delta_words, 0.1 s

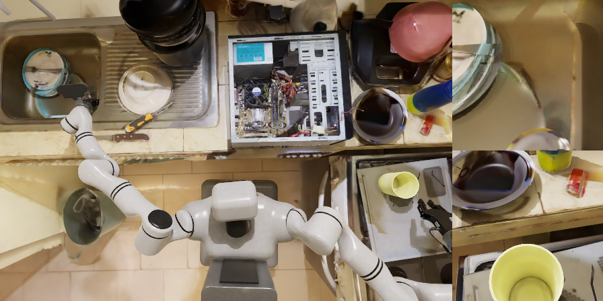R 620 973 -106, 1 82 57, 100 5 -9, 27. L -637 1172 308, -31 85 43, 95 27 16, 6. Camera 1083, -4 100 7, 100 4 0

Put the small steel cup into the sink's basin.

R right 1 down 14 away 31 tipaway 0 open 1 L away 1 tipleft 1 open 12
